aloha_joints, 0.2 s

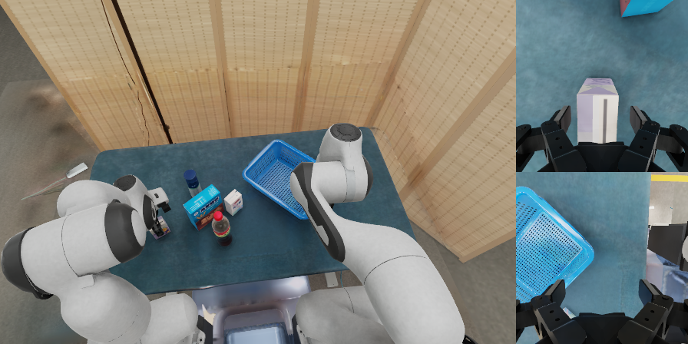R joints 1 -41 -1 -153 0 113 44, 336 -249 320, 2 1 -100, -100 -2 -3, 85. L joints 15 4 -1 -155 -1 160 30, 395 347 72, 1 0 -100, -87 -49 -1, 69. Camera -97 -27 1148, 55 -3 -83, -7 -100 -1
[0.263, 0.074, -0.016, -2.710, -0.014, 2.789, 0.525, 0.81, 0.016, -0.720, -0.014, -2.670, 0.003, 1.977, 0.768, 1.00]

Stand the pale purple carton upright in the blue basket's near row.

[0.257, 0.082, -0.007, -2.698, 0.000, 2.777, 0.525, 0.81, 0.016, -0.720, -0.014, -2.670, 0.003, 1.977, 0.768, 1.00]
